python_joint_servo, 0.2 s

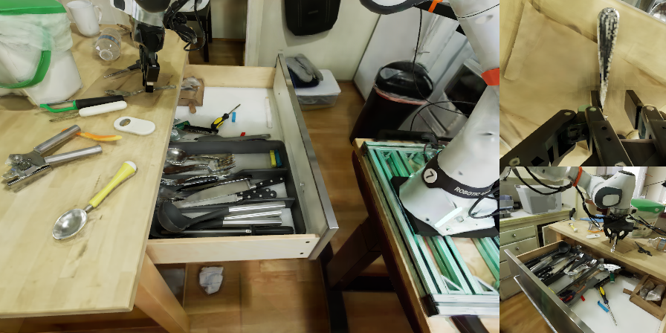R joints -23 51 0 -63 15 124 -57, 769 -270 26, 25 14 -96, -45 90 2, 30. Camera 498 364 425, -4 -65 -76, -100 -1 6
arm.servo_j([-0.395, 0.896, 0.001, -1.102, 0.266, 2.159, -0.999])
arm.gripper.move(0.030)

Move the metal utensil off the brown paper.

arm.servo_j([-0.392, 0.914, 0.001, -1.085, 0.266, 2.174, -1.001])
